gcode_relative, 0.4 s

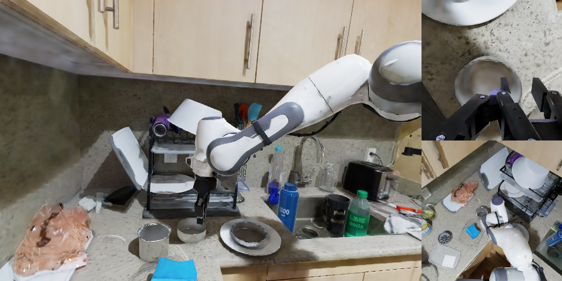R 634 -28 105, 8 -4 -100, -48 88 -8, 32. Camera 189 502 494, 62 -77 -17, -77 -63 6

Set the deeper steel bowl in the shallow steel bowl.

G91 G1 X7.1 Y12.4 Z-3.0 A-0.4 B0.5 C1.1 S32.4
